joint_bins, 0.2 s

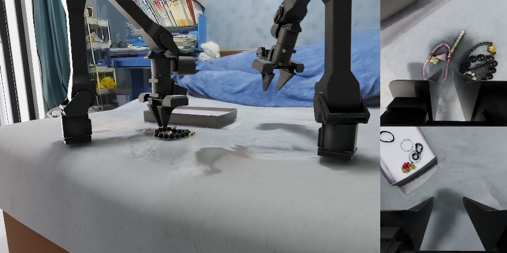R joints -51 98 79 -54 -10 -28, 362 -199 127, 25 23 -94, 67 -74 0, 59. L joints 1 91 49 -49 0 -9, 167 131 27, 0 1 -100, -62 -78 -1, 20. Camera -605 -127 172, 96 21 -19, 22 -98 -1

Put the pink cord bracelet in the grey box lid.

128 128 128 128 128 128 176 129 131 124 135 128 129 63
